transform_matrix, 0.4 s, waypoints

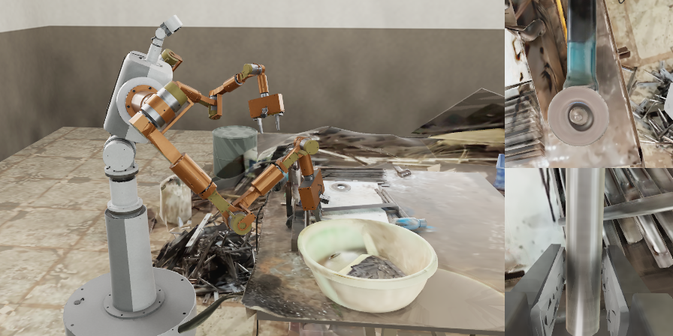R 706 -302 103, 25 -6 -97, -48 -87 -7, 15. L 659 344 252, 9 -39 -92, -81 50 -29, 77. Base. Head -5 54. Camera 215 -1795 856, 16 93 -34, 99 -17 0
right matrix: 0.839 -0.482 0.252 0.706 -0.482 -0.874 -0.064 -0.302 0.251 -0.068 -0.966 0.103; gripper: 0.015
left matrix: -0.573 -0.815 0.088 0.659 -0.773 0.501 -0.390 0.344 0.274 -0.292 -0.917 0.252; gripper: 0.077
base: 0.000 0.000 0.000
head: -0.080 0.949

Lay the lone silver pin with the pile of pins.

right matrix: 0.840 -0.491 0.232 0.709 -0.486 -0.870 -0.080 -0.296 0.241 -0.046 -0.969 0.067; gripper: 0.000
left matrix: -0.574 -0.814 0.089 0.659 -0.772 0.502 -0.390 0.344 0.273 -0.292 -0.917 0.252; gripper: 0.076
head: -0.079 0.947
